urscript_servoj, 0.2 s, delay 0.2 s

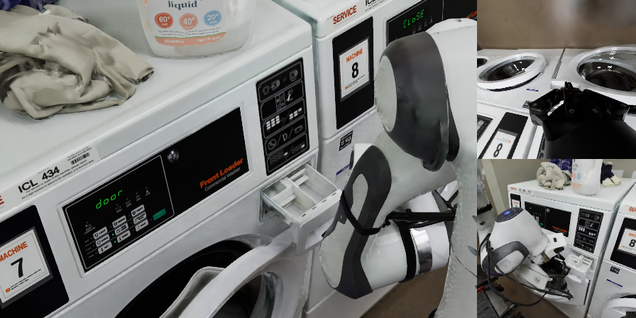R joints -15 11 -13 -162 -13 200 -21, 421 -197 77, 40 -18 -90, -7 97 -23, 0. Camera -173 430 1074, 59 -40 -70, -56 -83 0
servoj([-0.2702, 0.2000, -0.2326, -2.8251, -0.2346, 3.4895, -0.3632])
rq_move(254)

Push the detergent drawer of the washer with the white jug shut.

servoj([-0.2592, 0.3610, -0.1954, -2.6587, -0.2397, 3.5498, -0.3609])
rq_move(255)
